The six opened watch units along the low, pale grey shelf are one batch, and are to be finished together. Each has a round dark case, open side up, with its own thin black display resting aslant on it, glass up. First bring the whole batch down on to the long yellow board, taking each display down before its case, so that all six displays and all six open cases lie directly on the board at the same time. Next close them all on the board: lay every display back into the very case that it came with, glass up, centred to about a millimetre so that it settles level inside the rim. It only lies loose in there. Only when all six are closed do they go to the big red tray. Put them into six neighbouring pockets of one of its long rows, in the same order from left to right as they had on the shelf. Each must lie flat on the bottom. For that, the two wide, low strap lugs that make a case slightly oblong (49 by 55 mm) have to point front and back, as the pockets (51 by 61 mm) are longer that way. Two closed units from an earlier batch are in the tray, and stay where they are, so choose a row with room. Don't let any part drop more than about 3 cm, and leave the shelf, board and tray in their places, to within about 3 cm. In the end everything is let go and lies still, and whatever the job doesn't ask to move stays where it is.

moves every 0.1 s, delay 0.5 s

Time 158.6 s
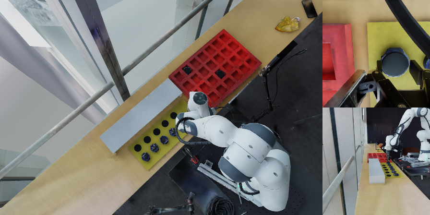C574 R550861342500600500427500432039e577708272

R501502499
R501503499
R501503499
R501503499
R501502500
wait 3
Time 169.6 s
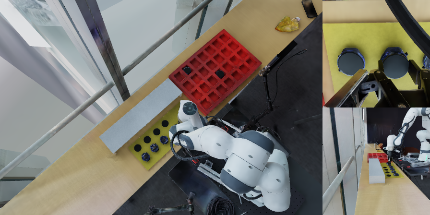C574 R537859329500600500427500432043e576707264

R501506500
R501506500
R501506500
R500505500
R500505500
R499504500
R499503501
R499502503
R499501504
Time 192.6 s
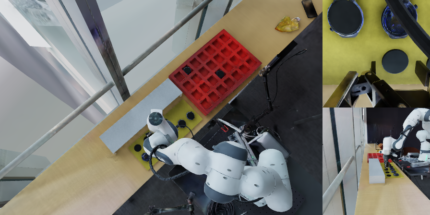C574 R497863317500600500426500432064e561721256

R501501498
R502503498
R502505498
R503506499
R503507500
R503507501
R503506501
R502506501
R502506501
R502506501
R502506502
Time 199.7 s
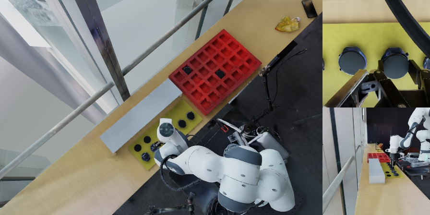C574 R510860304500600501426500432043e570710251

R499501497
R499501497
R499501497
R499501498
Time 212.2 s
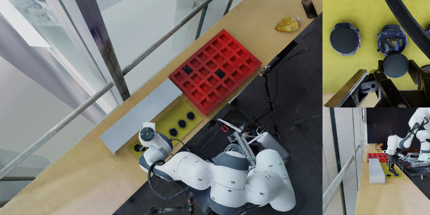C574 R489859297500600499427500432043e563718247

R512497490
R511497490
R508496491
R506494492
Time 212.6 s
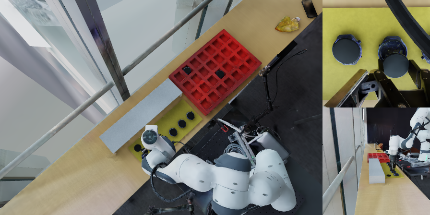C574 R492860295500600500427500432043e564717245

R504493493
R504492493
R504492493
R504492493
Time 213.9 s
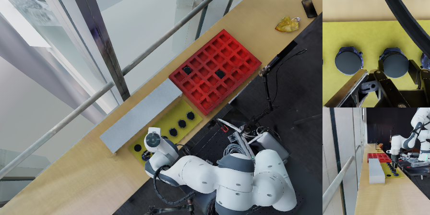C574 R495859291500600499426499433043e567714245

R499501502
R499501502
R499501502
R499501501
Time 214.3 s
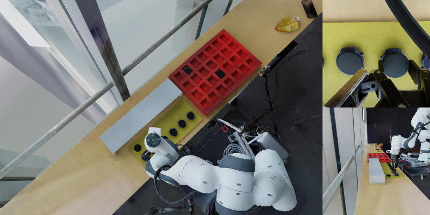C574 R496859292500600500426500432043e567714245

R499503502
R499504502
R499505502
R499506502
R499506502
R499506502
R498505501
R498505501
R498504501
R498504501
R498504501
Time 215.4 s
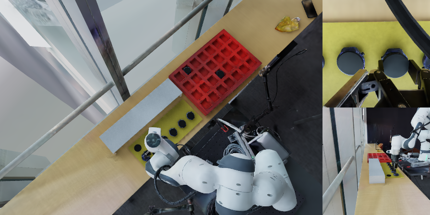C574 R496859292501600500426501432043e567714245

R497503501
R497502500
R498501500
hold
hold
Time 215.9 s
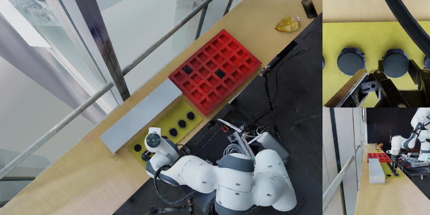C574 R496860292501600500426501432043e566715245

hold
R499499499
hold
hold
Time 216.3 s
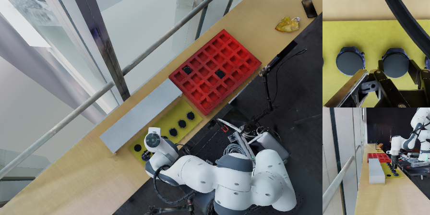C574 R495861292501600501426501432043e566715245

hold
hold
hold
hold
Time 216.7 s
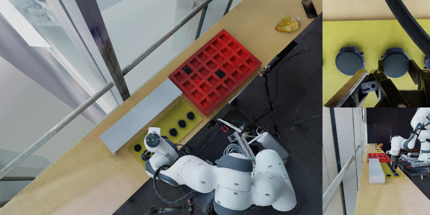C574 R495861292500600500426500433043e566715245

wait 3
R500500499500500500514
R501500499500500500508
R501499499500500500508
R501498499
R501498499500500500481
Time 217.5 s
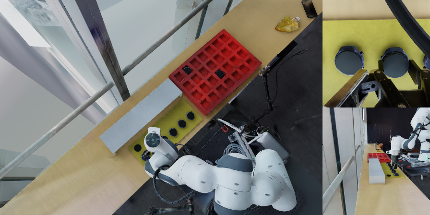C574 R495861292500600500426500432043e566715245

R501498499500500500482
R501498499500500500485
R501498499500500500494
R501500499
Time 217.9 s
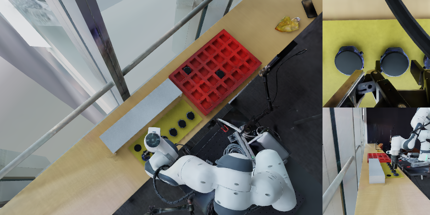C574 R495861292500600500426500432051e566715245

R501501499
R501502500
R501502500
R501502500
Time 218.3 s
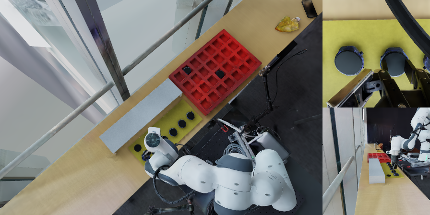C574 R495861292500600500426500432032e566715245

R501502500
R501502500
R501502500
R501502500
R501502501
R501502501
R501502501
R501502501
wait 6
R501498501
R501494501
R501491501
R501488501
R490487501500500500532
R478485501500500500532
R464486501500500500529
R454488501500500499520
R451491502500501498511
R463494504
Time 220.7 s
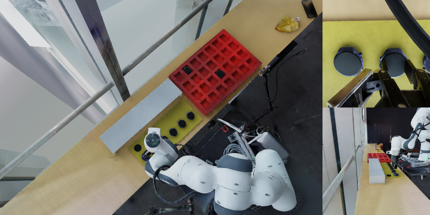C574 R495861292500600500426500432036e565716245

R467498505501501498500
R471499504502502498500
R472499503501502498500
R474498501501502498500
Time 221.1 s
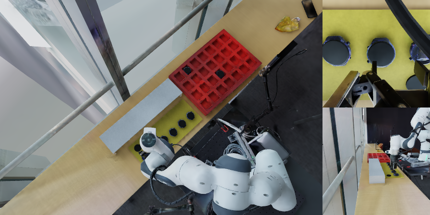C574 R485858291498600499427498431065e564718245

R480496501501502498500
R485498501501502498500
R488499501500502497500
R489500501500502497500
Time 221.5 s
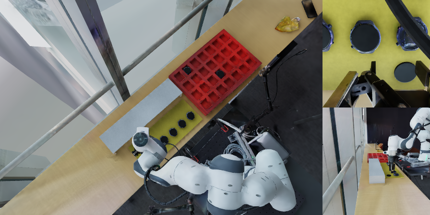C574 R478859292498600499428498431064e560722245

R489501501500502498500
R489501501
R489501500
R490498499
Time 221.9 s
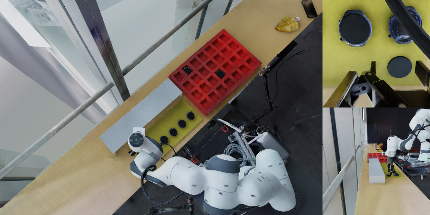C574 R474861292498600500428499431064e558726245

R491495499
R492493499
R493492499
R493491499
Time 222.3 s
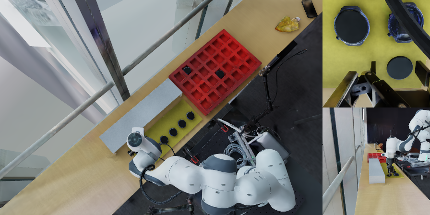C574 R473864292499600499428499431064e556728245

R495492499
R497494500
R500497501
R501498501
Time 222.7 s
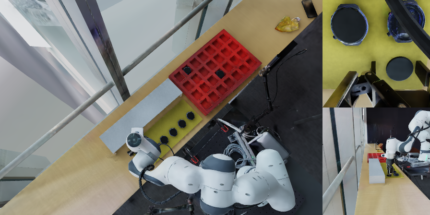C574 R472865292499600500428499431064e556729245

R502499501
hold
hold
hold
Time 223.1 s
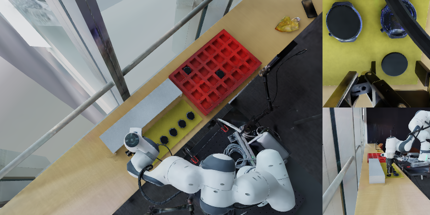C574 R470863292500600500426499432064e556729246

R500502500
R499504500
R499505500
R499506500
R498507500
R498507500
R498506500
R497505499
R497504499
R496504499
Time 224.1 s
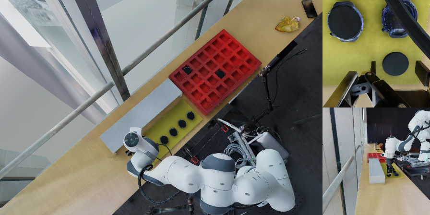C574 R471863292500600500426500432064e556730246

R496504499
R497504500
R497503500500500501460
R498502501500500501460
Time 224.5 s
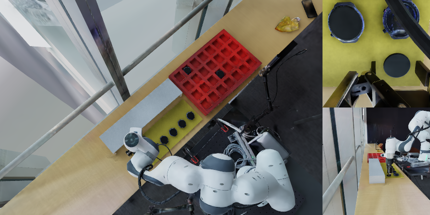C574 R471864292501600500426500432064e555730246

R498501501500500501460
R498500500500500501460
R499500500500500500460
R500501500500500500460
R500500500500500500460
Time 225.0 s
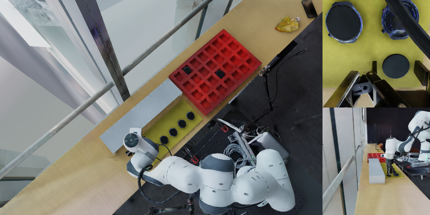C574 R470865292501600500427500432052e555731246

hold
hold
hold
hold
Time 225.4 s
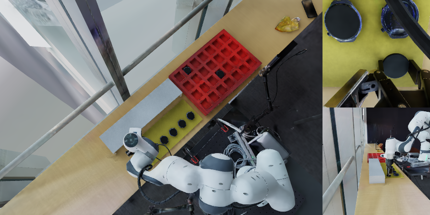C574 R470865292501600500427500432043e555731246

R501488499
R502475497
R512471488
R522469479
R526474478
R531481475
R532487477
R532490480
R530491483
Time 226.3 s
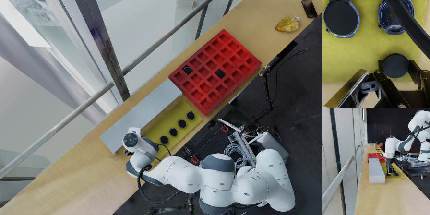C574 R469861291499600500427499432043e556729245

R525491489
R521492492
R519494494
R518495494
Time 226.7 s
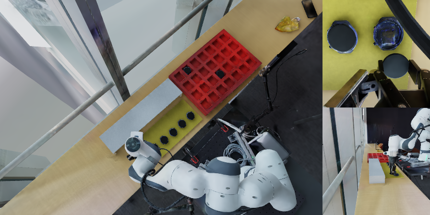C574 R474859284500600499427499432043e559724242

R517496493
R516497491
R516497490
R514496491
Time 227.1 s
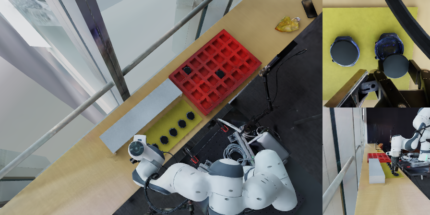C574 R477859281500600499427500432043e561722240

R512494493
R510492494
R509492494
R509492494
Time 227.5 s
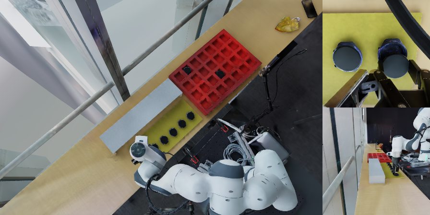C574 R480861280501600500427501432043e561722240

R508492495
R506494496
R504496498
R502498501
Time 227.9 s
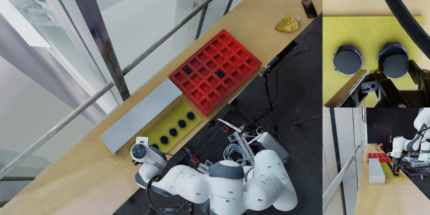C574 R480861280501600500427501432043e562721239

R500500502
R499502503
R499502503
R499502503
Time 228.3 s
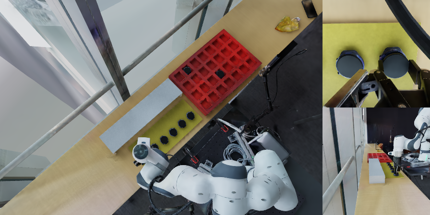C574 R482859278500600499427500432043e563719239

R499502503
R499502503
R498502502
R498502502
R498502502
R499503502
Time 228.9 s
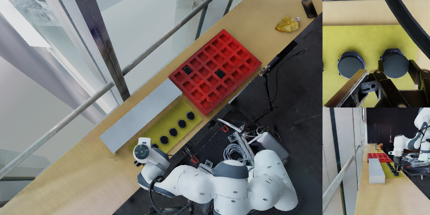C574 R483859278500600499427500432043e564718239

R499505502
R499505502
R499505501
R498504500
R497502499
R497502499
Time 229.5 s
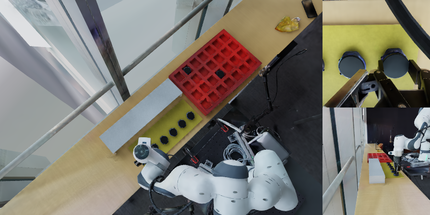C574 R483859278501600500427500432043e564718239

R497501499
R497501499
R497501499
R497501499
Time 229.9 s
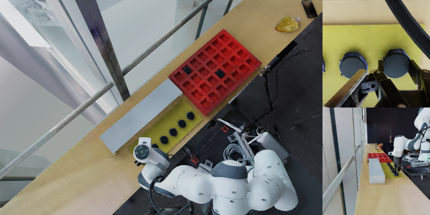C574 R484860279501600500427501432043e563719239

R498501499
R499501498
R500501498
R500500498
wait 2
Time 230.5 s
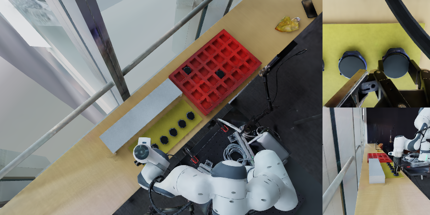C574 R483860279501600501427501432043e563719239

hold
hold
hold
hold
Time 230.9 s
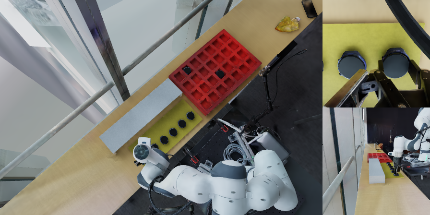C574 R483861279501600500427501432043e563719239

R500500499
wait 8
R500500500500500500514
R500500500500500500508
R500499500500500500508
R500498500
R500498500500500500481
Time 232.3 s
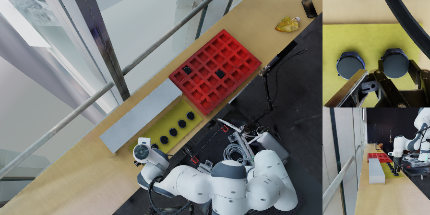C574 R483861279501600500427500432043e563719239

R501497500500500500482
R501498500500500500485
R501498500500500500494
R501500500
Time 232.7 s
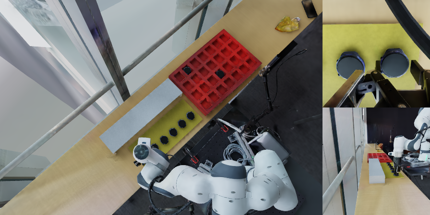C574 R483861279500600500427500432051e563719239

R501502500
R501502500
R501503500
R501503500
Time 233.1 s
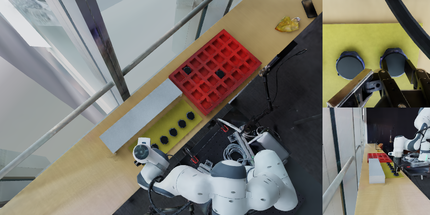C574 R482861279500600500427500432032e563719239

R501503500
R501502501
R501502501
R501502501
R501502501
R501502500
R501502500
R501502500
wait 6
R501498500
R501494500
R501491500
R501488500
R501492501500499500532
R501495501500498500532
R501498501500496500529
R500499501500496500520
R499498501500497501511
R498497501
R497495501
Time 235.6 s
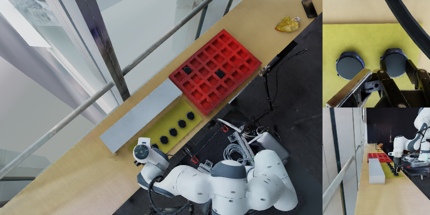C574 R483861279500600500427500432044e563720239

R497493501
R497493501
R497493501
R497493500
